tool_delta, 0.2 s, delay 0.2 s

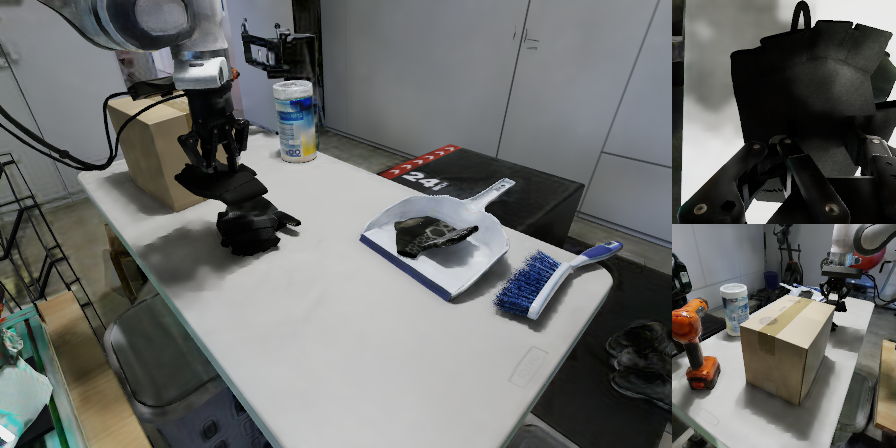R -221 292 639, -1 100 -2, 59 2 81, 42. Camera 434, -2 54 84, 100 3 0

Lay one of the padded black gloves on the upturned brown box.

R532510380499500459460
